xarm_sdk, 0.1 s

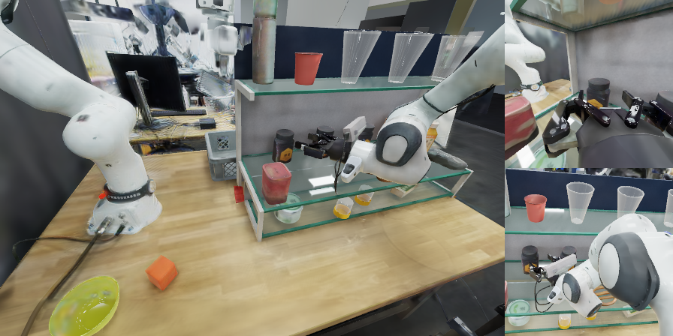R 736 226 247, 83 55 -4, 55 -83 0, 89. Camera 180 577 537, 80 -25 -55, -28 -96 3
arm.set_servo_cartesian([735.7, 226.5, 247.0, 178.8, -87.5, 34.8])
arm.set_gripper_position(850)

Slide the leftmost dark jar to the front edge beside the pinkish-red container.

arm.set_servo_cartesian([745.3, 233.3, 247.4, 180.4, -87.5, 33.2])
arm.set_gripper_position(847)
